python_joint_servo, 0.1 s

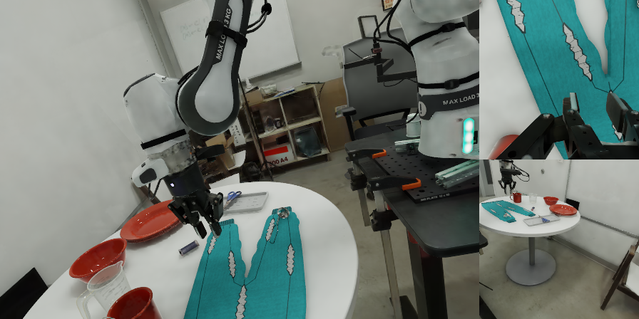R joints 1 34 15 -112 -17 143 -46, 577 168 130, -4 -4 -100, -96 28 2, 35. Camera 346 679 439, 21 -93 -30, -95 -11 -30
arm.servo_j([0.021, 0.596, 0.267, -1.960, -0.292, 2.488, -0.800])
arm.gripper.move(0.035)

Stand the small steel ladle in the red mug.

arm.servo_j([0.113, 0.527, 0.182, -2.057, -0.432, 2.431, -0.681])
